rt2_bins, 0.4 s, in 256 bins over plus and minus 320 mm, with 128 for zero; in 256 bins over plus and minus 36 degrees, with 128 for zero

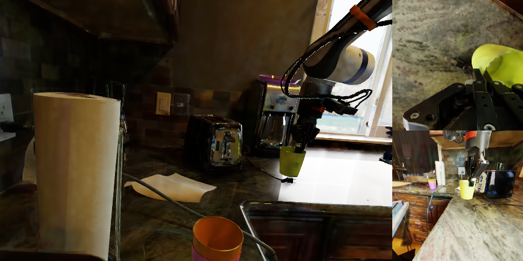R 439 -124 127, 1 11 -99, 15 98 11, 4. Camera 129 574 314, 76 -62 -21, -62 -78 8

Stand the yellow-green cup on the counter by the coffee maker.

0 127 106 128 128 128 103 254
